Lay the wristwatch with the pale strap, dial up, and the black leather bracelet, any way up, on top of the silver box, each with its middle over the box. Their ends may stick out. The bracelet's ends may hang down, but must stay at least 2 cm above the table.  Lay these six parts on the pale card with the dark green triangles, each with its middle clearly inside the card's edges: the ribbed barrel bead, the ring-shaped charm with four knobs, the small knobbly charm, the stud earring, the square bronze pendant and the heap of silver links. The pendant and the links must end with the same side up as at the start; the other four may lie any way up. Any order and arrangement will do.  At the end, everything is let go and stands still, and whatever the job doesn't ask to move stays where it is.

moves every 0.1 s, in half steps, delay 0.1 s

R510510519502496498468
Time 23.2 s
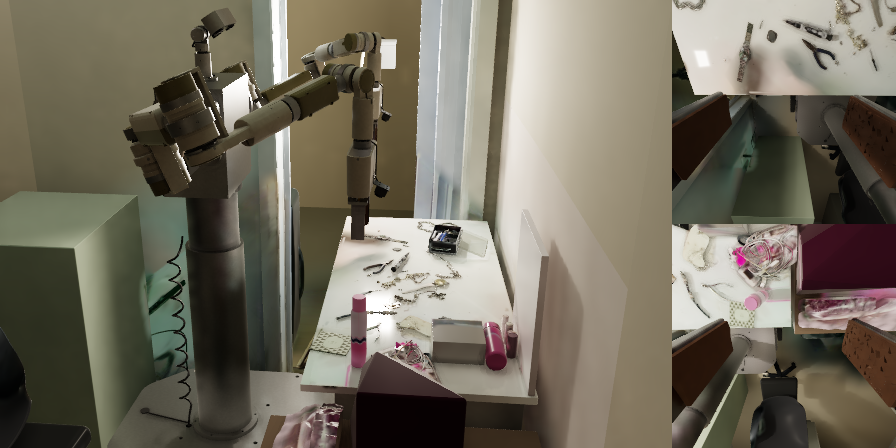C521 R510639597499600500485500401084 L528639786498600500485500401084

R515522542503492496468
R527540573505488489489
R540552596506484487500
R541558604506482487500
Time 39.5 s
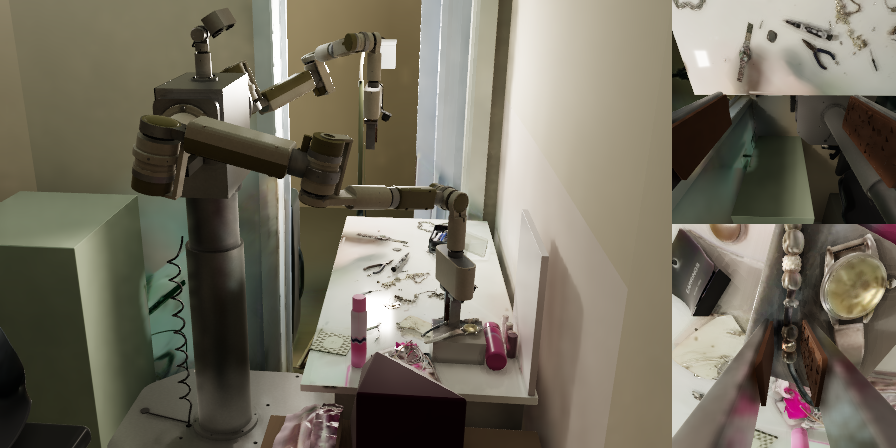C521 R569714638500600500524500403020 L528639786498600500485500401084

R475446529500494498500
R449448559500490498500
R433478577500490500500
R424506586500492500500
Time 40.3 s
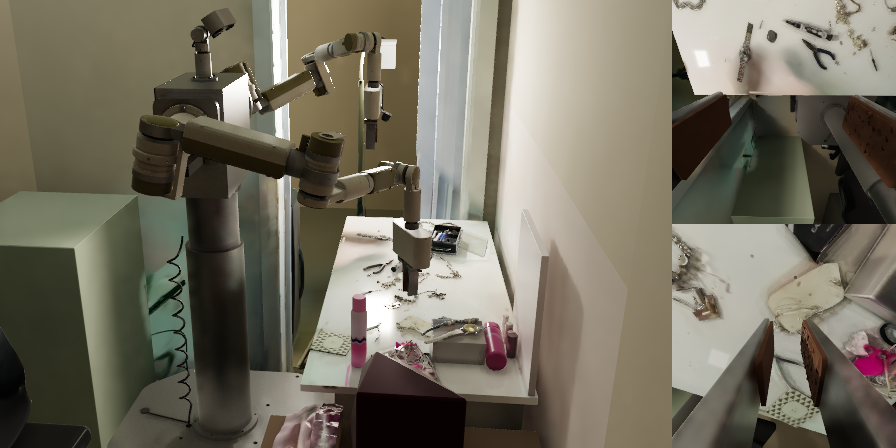C521 R544707667501600500534499406020 L528639786498600500485500401084

R419524597500490502500
R423528594500490500500
R460548565
R500566536
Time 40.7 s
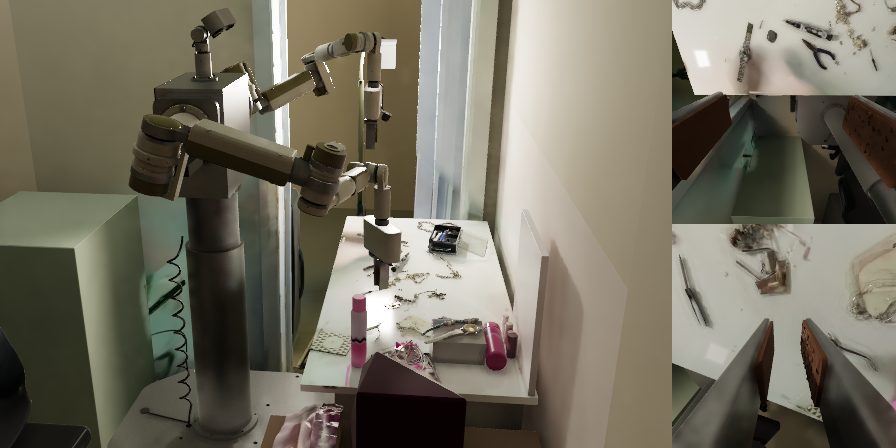C521 R529713686501600500540499408020 L528639786498600500485500401084

R508550517
R503528508
R502512502
hold
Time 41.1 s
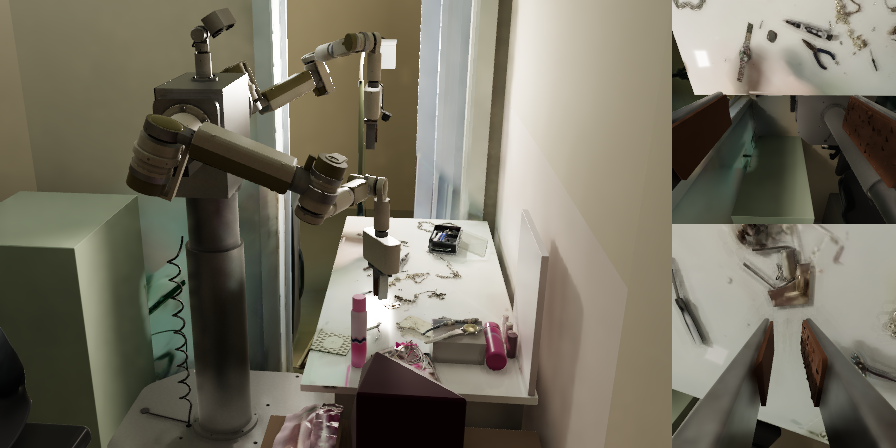C521 R530721689501600499540499409020 L528639786498600500485500401084

hold
hold
R506512503500498500525
R511522505500498500525
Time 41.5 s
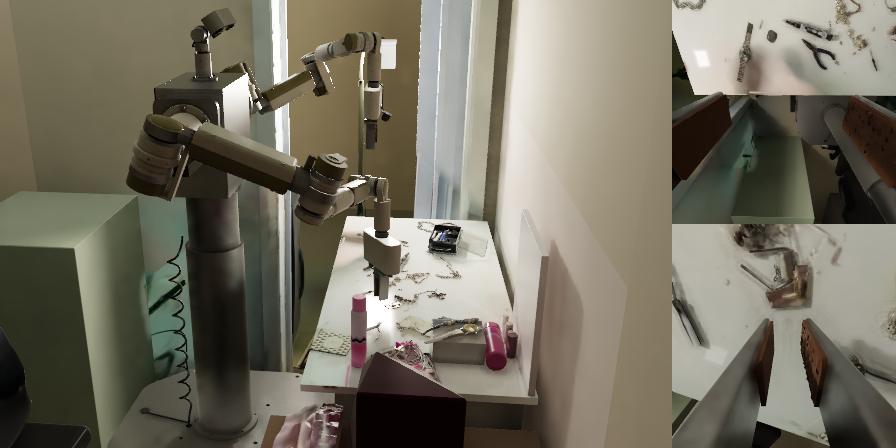C521 R531722689501600499541499409029 L528639786498600500485500401084

R511524505500498500506
R513526504
R511524505
R509522505
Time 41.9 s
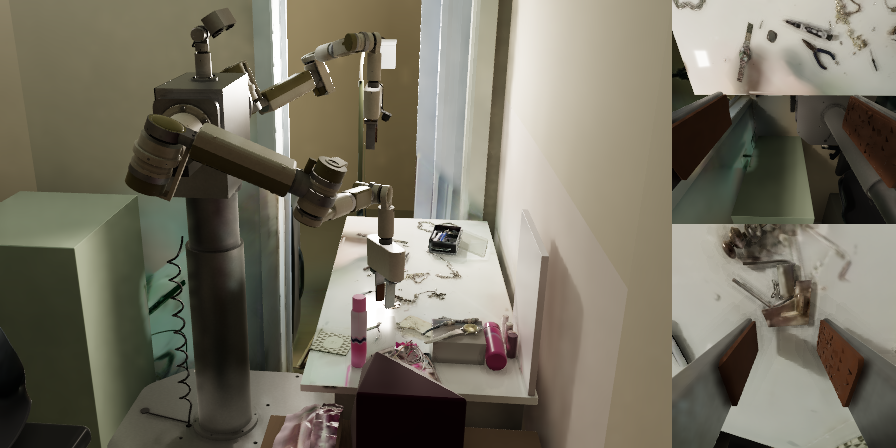C521 R533727690501600499542499409045 L528639786498600500485500401084

R504514503
R502508502
R502504500
hold
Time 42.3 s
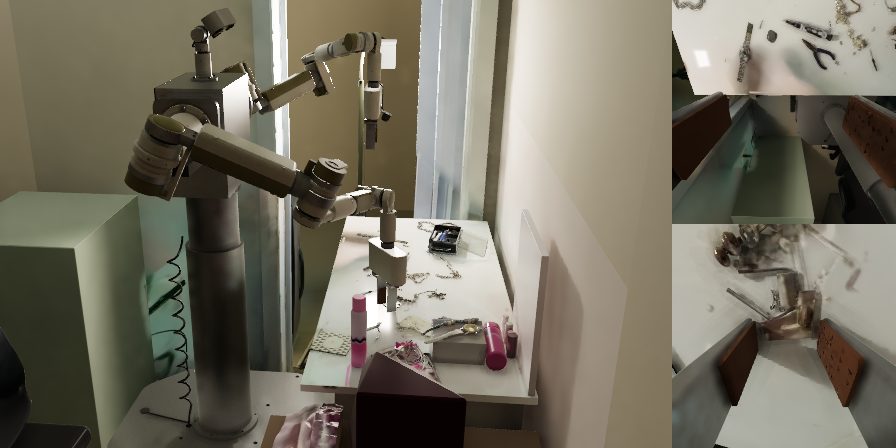C521 R534730691501600499542499409045 L528639786498600500485500401084

hold
hold
R500502500
R500504500
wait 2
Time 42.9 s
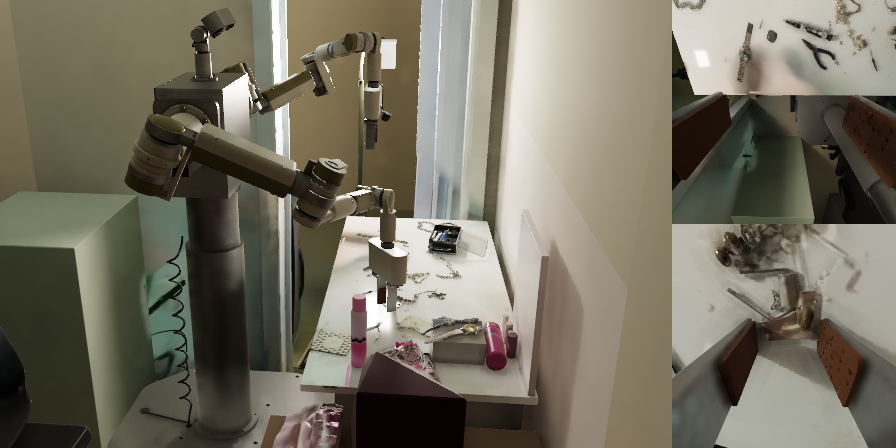C521 R534730691501600499543499410045 L528639786498600500485500401084

hold
hold
R498500500502500500480
R500496500502500500480
R502498500500500500493
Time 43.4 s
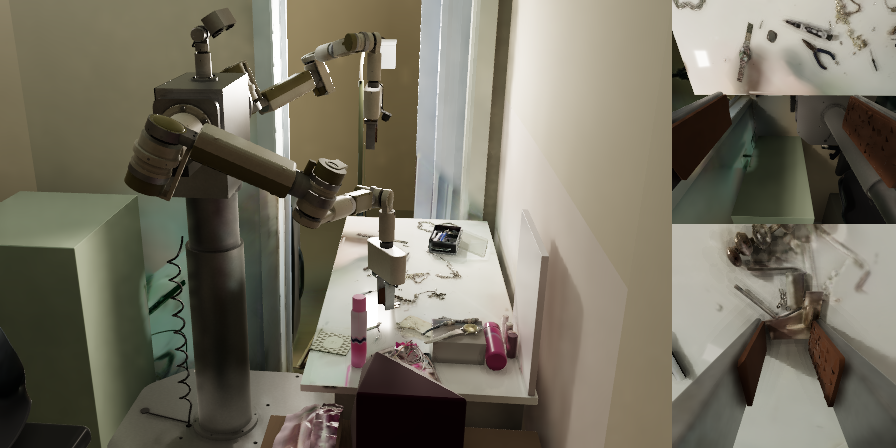C521 R534730692501600500543500410031 L528639786498600500485500401084

R500500500498500500495
R500500500500500500495
R500500500500500500495
R500500500500500500505
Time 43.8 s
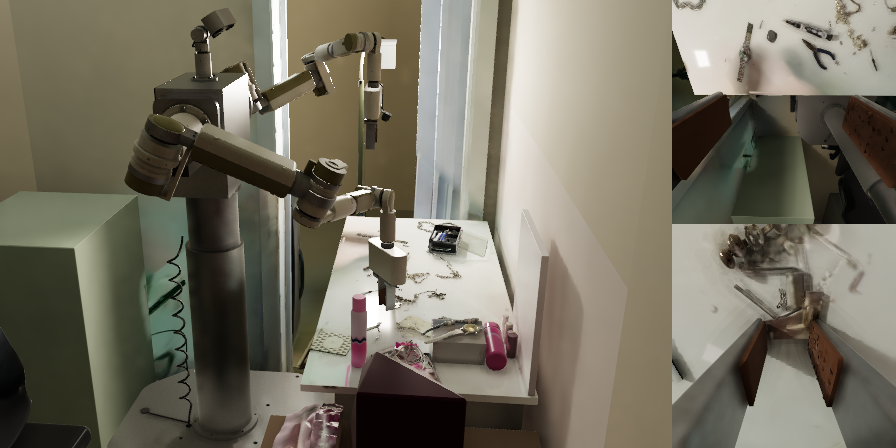C521 R534730691501600500543499410031 L528639786498600500485500401084

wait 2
R500476500500504500500
R500454500
R490422481500516500500
R479398462500530500500
R461428430500530498500
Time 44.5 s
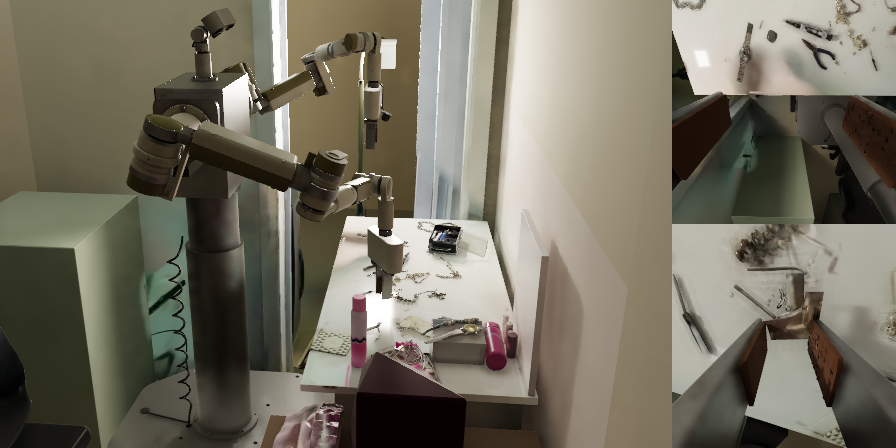C521 R531718689500600500533500406031 L528639786498600500485500401084

R440464405500528498500
R430484394500526500500
R430490392500526500500
R428494392500528500500
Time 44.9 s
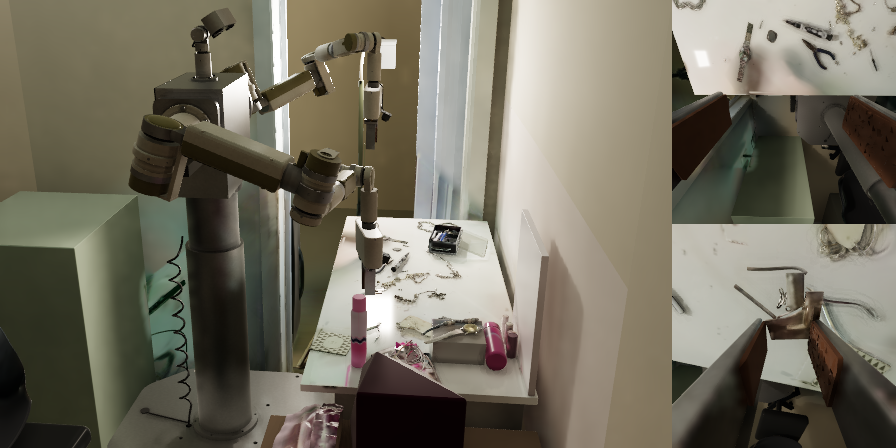C521 R518709670501600500512500401031 L528639786498600500485500401084

R426494392500526500500
R428496390500524500500
R430498390500524500500
R449540410500516500500
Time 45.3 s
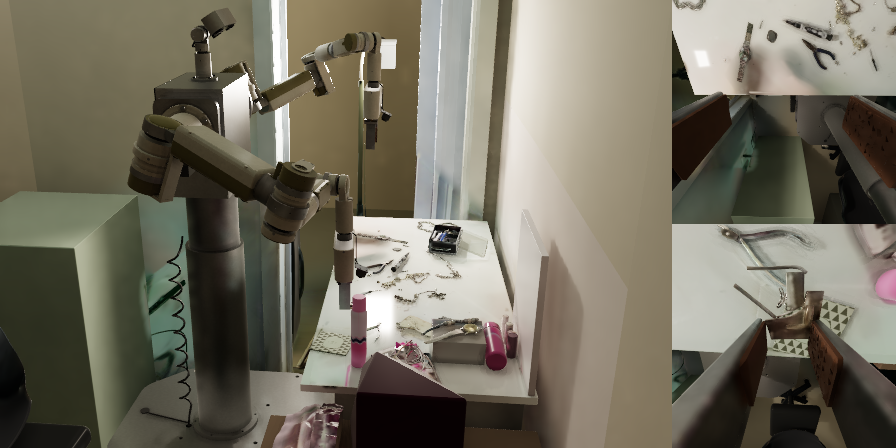C521 R503708647501600500492500400031 L528639786498600500485500401084

R467580428
R477586461
R491582489
R496556500
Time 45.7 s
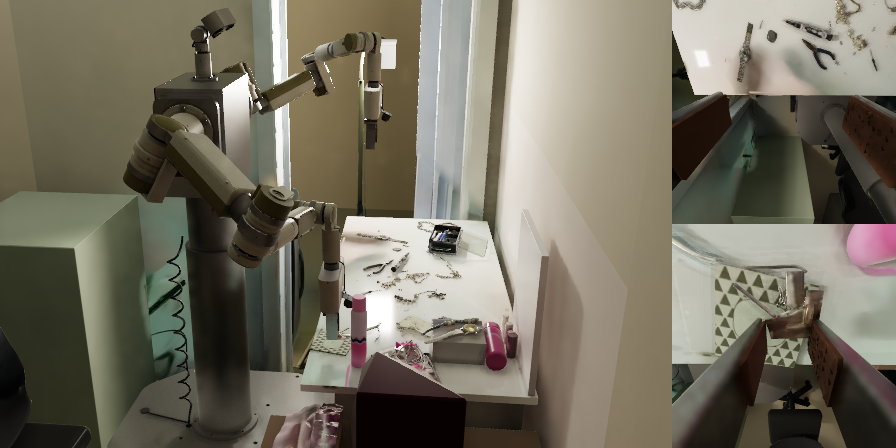C521 R497722635502600500487500401031 L528639786498600500485500401084

R494532501
R498514500
hold
hold
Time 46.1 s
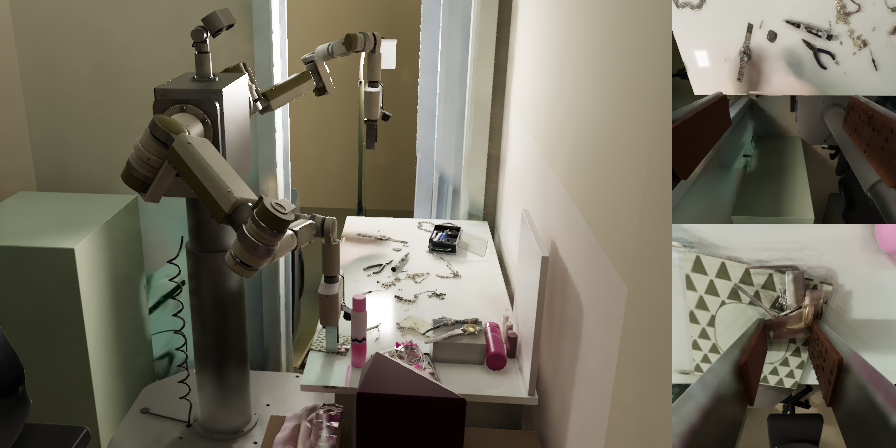C521 R496729635501600499487500401030 L528639786498600500485500401084

hold
R500498500500500502514
R500498500500500500509
hold
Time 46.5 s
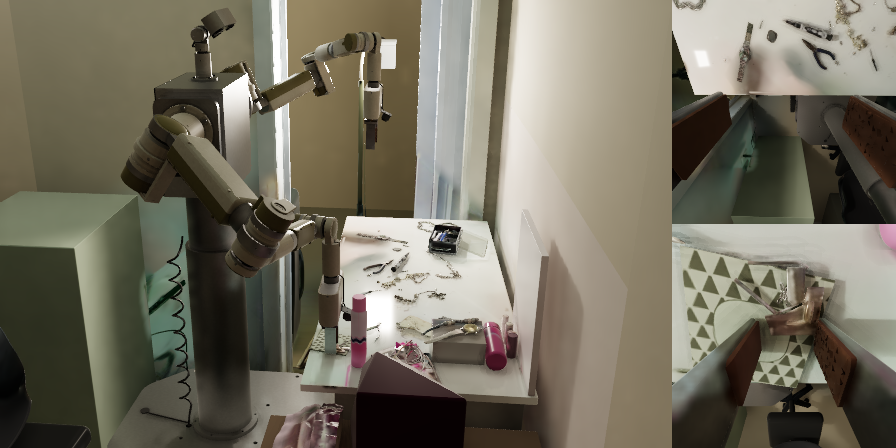C521 R496729635501600500487500401040 L528639786498600500485500401084

hold
hold
hold
R500480500 L506514485500502500472
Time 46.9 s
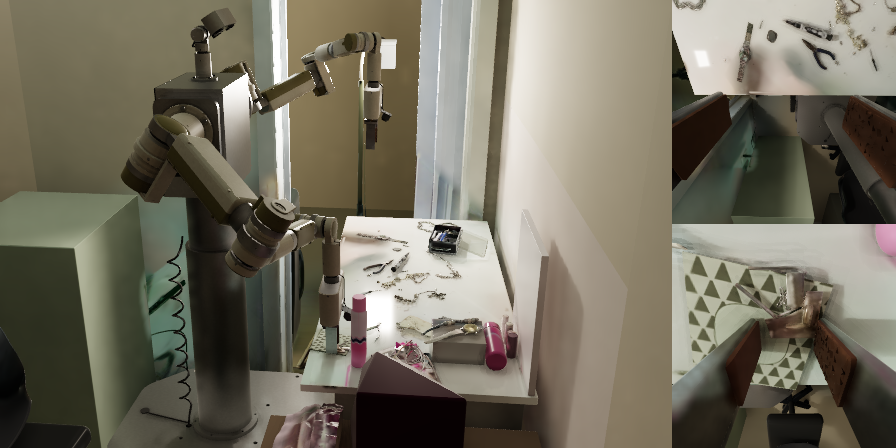C521 R497729635501600499487500401040 L528639786498600500485500401084

R500458500 L514528470500502500472
R500422500499500504500 L526552446500504500491
R496396500497500508500 L533570427500506500500
R488386499496500513500 L534578419500508500500
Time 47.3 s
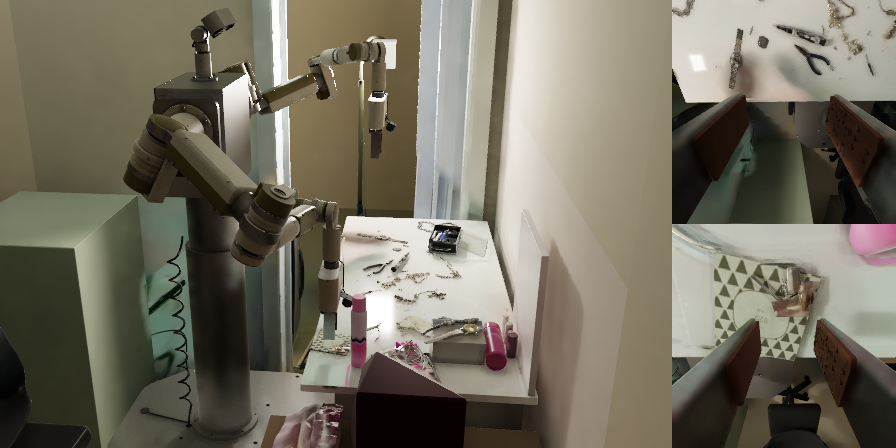C521 R495717635498600499487499401040 L532648777499600500483500401057

R478382499494500519500 L536582415500510502500
R500384484498500512500 L536580415502508502500
R526388467 L536580415500508500500
R540394453503500494500 L536582413500508500500
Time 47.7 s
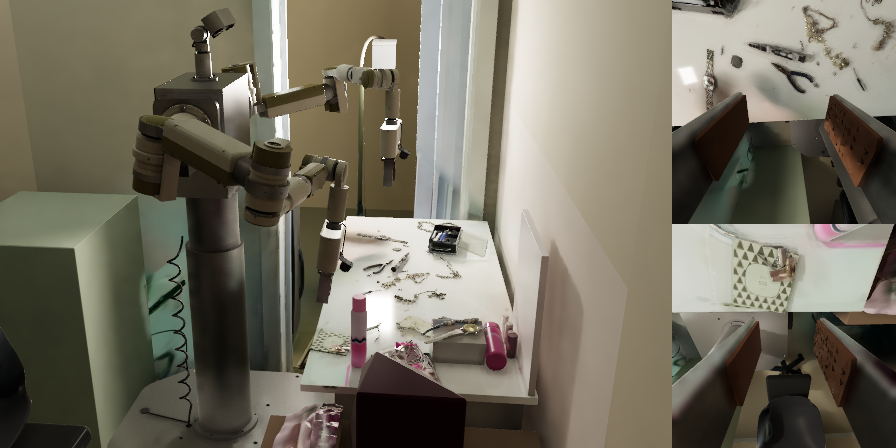C521 R492692633486599497488495401040 L541665760499600500478500402057

R546398448505500489500 L536582415500508500500
R549406438504502485500 L534580415500508500500
R552410431504502481500 L534580415500508500500
R548426419500502486500 L534580413500508502500
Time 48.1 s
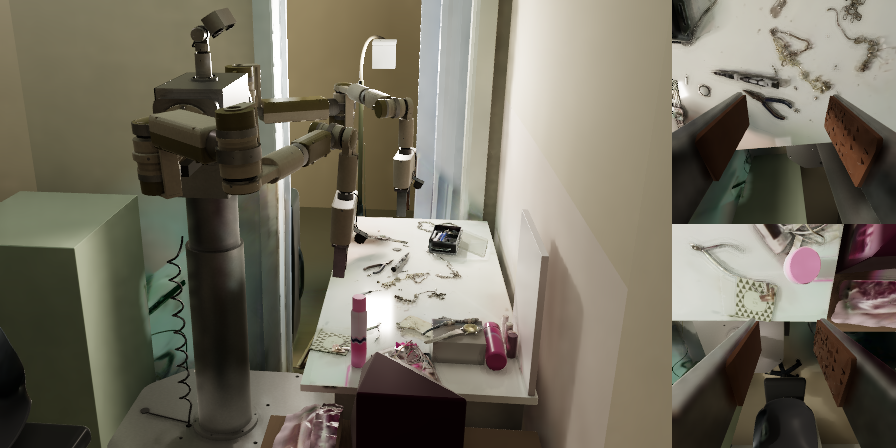C521 R502671621495600500488499401040 L550682742499600500473500404057

R546440412499502490500 L536580413502508502500
R534462431501502494500 L535580411500508500500
R520480453 L534580413500508500500
R509490477 L534584419500506500500
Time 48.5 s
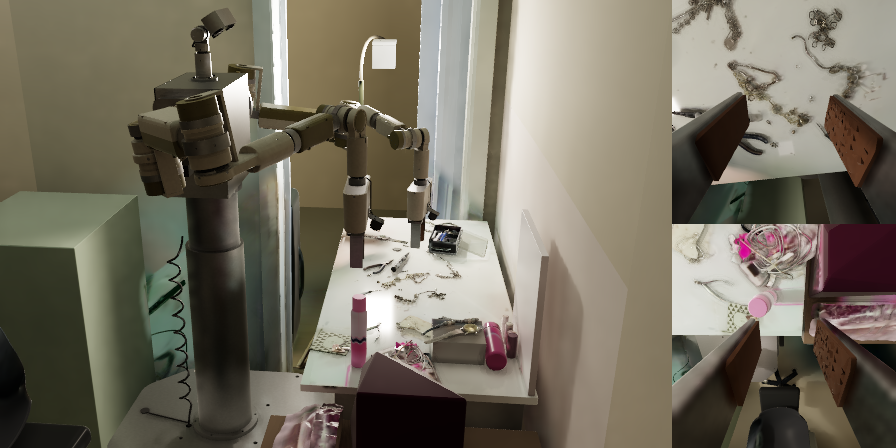C521 R510660605501600500488500401040 L559699724499600500467500405057

R503498496 L535588421500506500500
R500500500 L528578450
L519566471
L512546486
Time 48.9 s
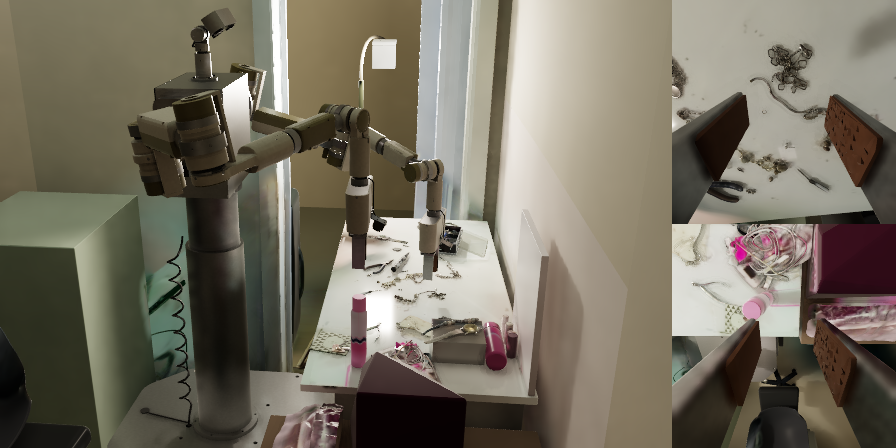C521 R511660603501600500487500401040 L566716710500600500463500407057

L505528493
L504512498
hold
hold
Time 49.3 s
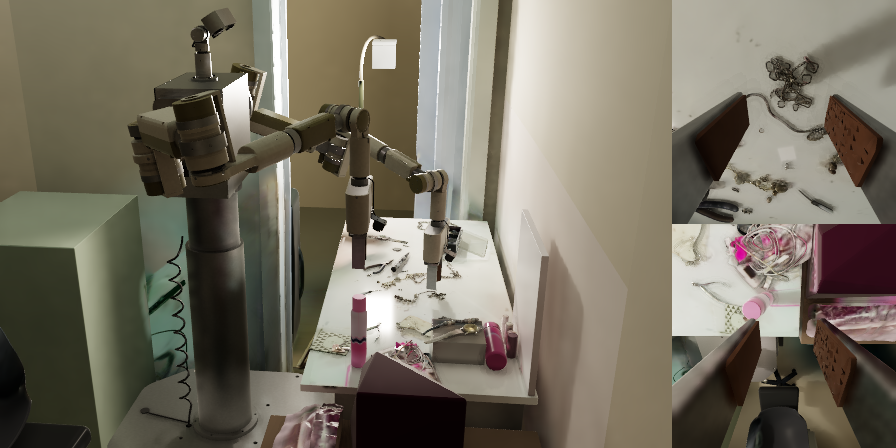C521 R511660603501600500487500401040 L569722710499600500464500407057

hold
hold
R500500500500500500540 L513516490498502496500
R500500500500500500540 L526534483497504492500
R500500500500500500522 L518536486
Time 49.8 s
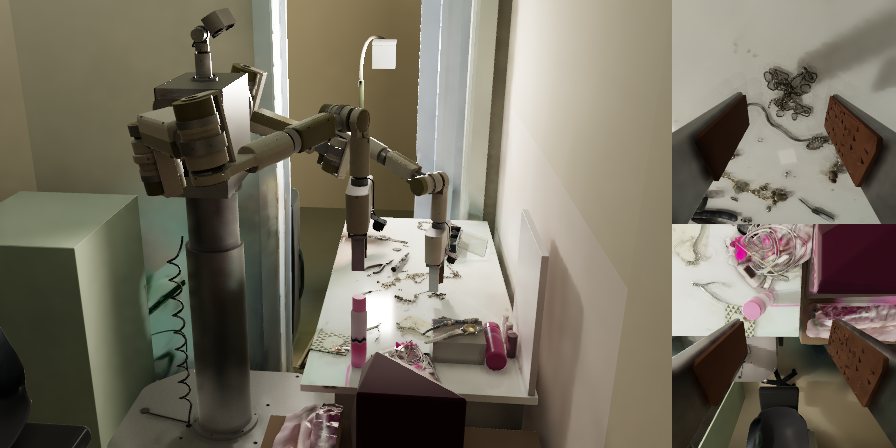C521 R511660603501600500487500401071 L571724708502600499463500407057

L511532491
L505520493
L499510494
L502504498
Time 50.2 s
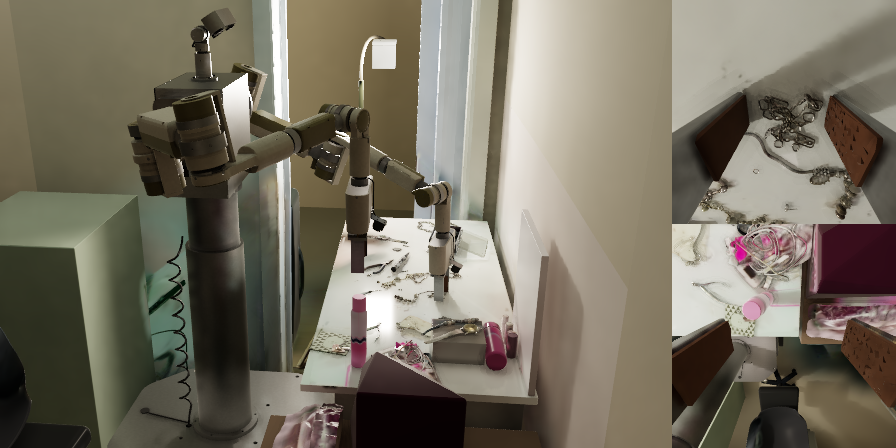C521 R511660603501600500487500401083 L574730707503600499463501407057

hold
hold
hold
hold
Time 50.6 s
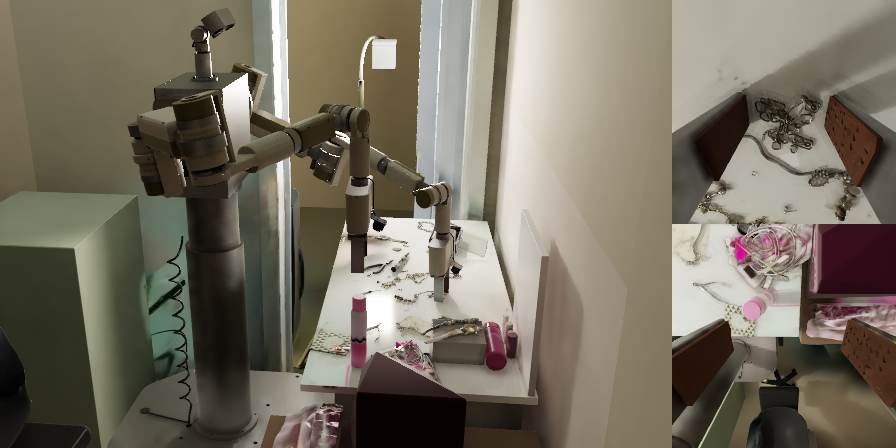C521 R511660603501600500487500401083 L574730707503600499462501408056

L500502500
L500504500
hold
hold
hold
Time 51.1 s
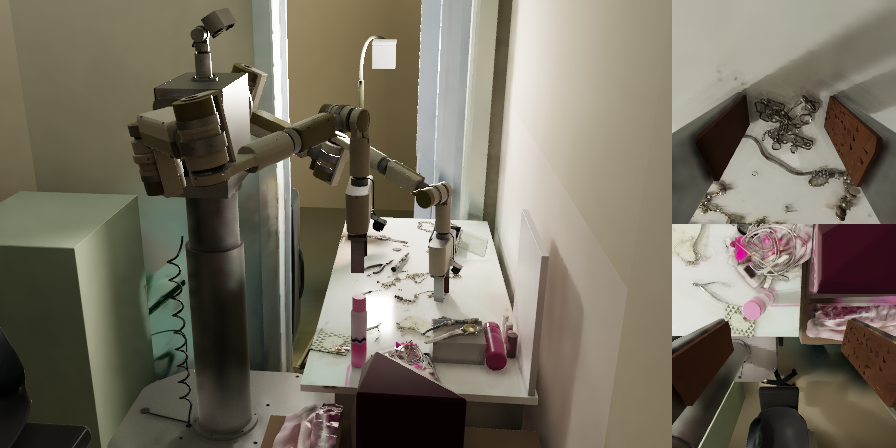C521 R511660603501600500487500401083 L574730707503600499461501408056

hold
L498500500500498500483
L498496500500498500483
L500498502500500500493
L500500500500500500494
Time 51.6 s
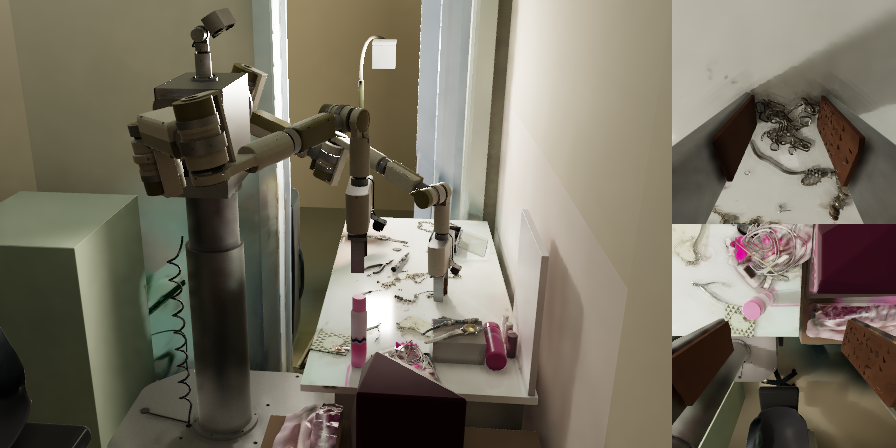C521 R511660603501600500487500401083 L573730705503600499462500408045

L500500500500500500494
L500500500500500500505
hold
hold
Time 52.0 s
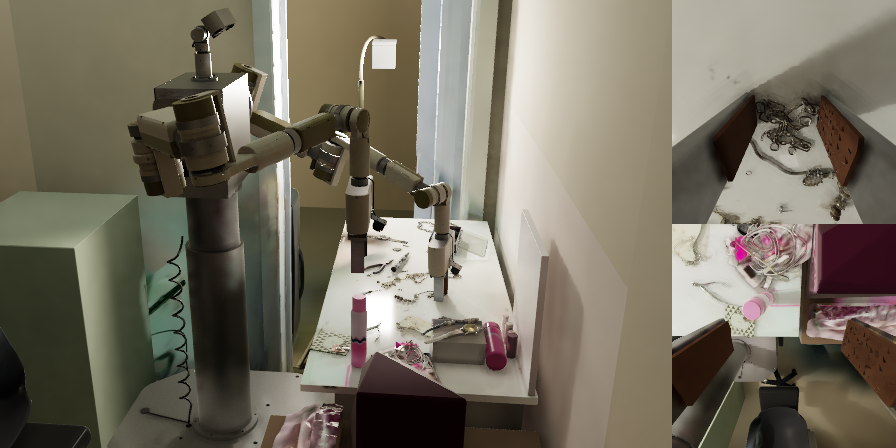C521 R511660603501600500487500401083 L573730706503600499462500408044

L500478500498502500507
L500456500498506500500
L487426490496520499500
L469404476492532497500
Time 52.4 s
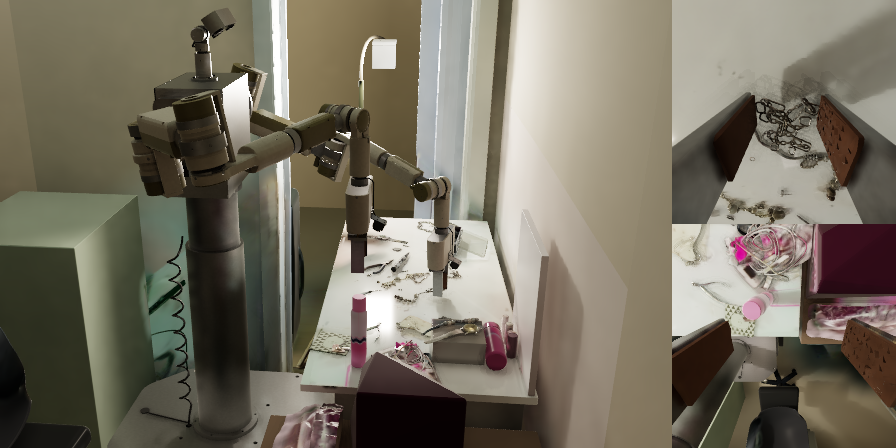C521 R511660603501600500487500401083 L572723704503600497457499410044

L442434457489534495500
L418470438491532495500
L405490431494530497500
L402498427491528495500
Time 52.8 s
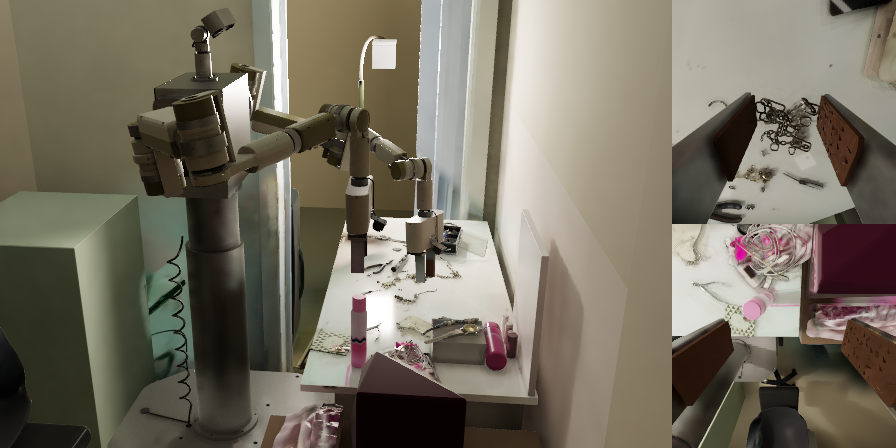C521 R511660603501600500487500401083 L558711694504599490437495423044

L400500426491528495500
L398502426494530497500
L400500426493530495500
L400500424493530493500
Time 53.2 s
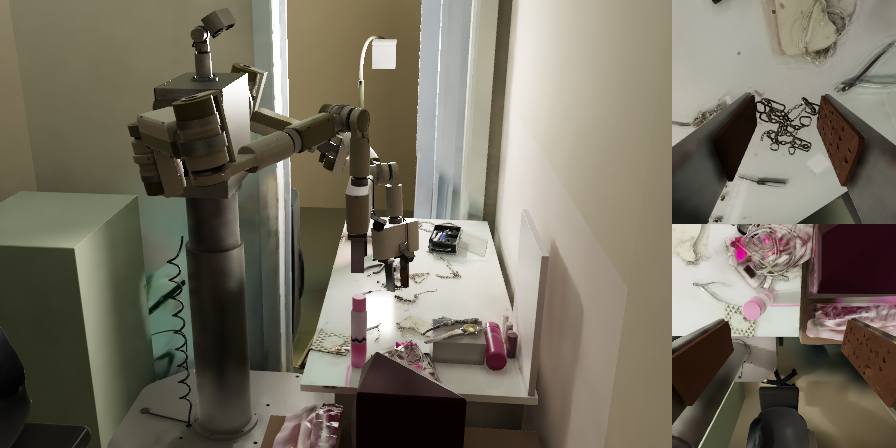C521 R511660603501600500487500401083 L537711679505599484422494438045

L400500424493528493500
L398500424491528493500
L398500424493530493500
L398500424493530493500
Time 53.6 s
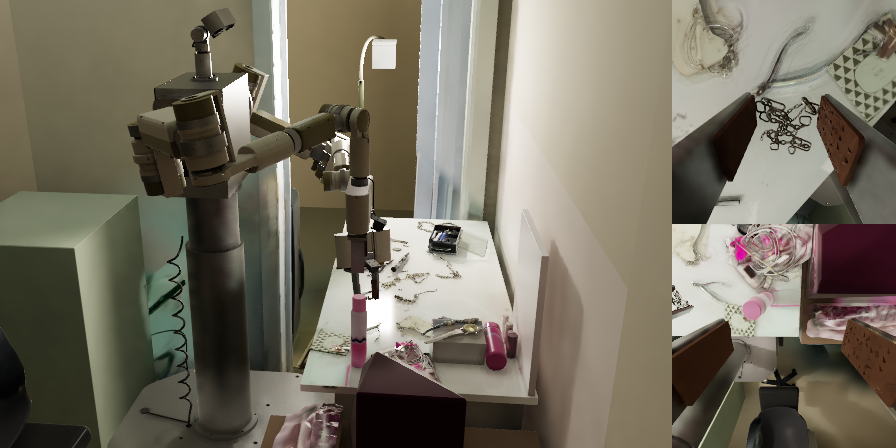C521 R511660603501600500487500401083 L516711662507597477410496457045

L400516426493528493500
L405534431493528493500
L436554456496516497500
L471570481
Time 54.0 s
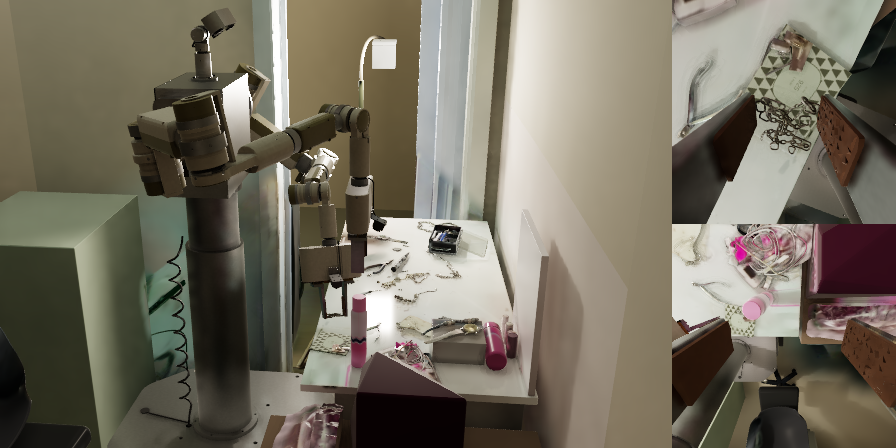C521 R511660603501600500487500401083 L496716647507595470403500477045

L487552496
L494530501
L498514500
L498504500
